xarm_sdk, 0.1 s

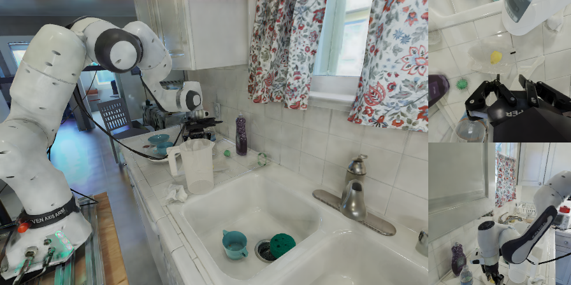R 580 196 82, -4 -7 -100, -96 28 2, 57. Camera 171 -684 532, 46 80 -39, 85 -52 -8
arm.set_servo_cartesian([579.5, 195.8, 81.8, 178.7, -4.7, -106.1])
arm.set_gripper_position(553)

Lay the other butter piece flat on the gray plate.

arm.set_servo_cartesian([593.2, 177.1, 81.8, 178.7, -7.8, -113.5])
arm.set_gripper_position(550)
